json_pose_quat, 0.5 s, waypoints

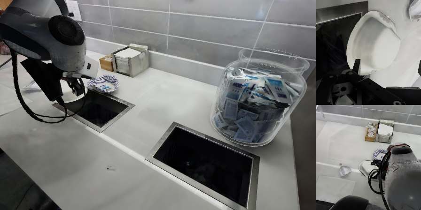R 484 44 78, 18 69 -70, 1 71 71, 88. Camera 233 -568 395, 66 45 -60, 57 -82 2
{"arm": {"position": [0.484, 0.044, 0.078], "rotation": [0.080, 0.038, 0.921, 0.380], "gripper": 0.088}}

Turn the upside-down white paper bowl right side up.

{"arm": {"position": [0.481, 0.037, 0.047], "rotation": [0.076, 0.140, 0.899, 0.409]}}
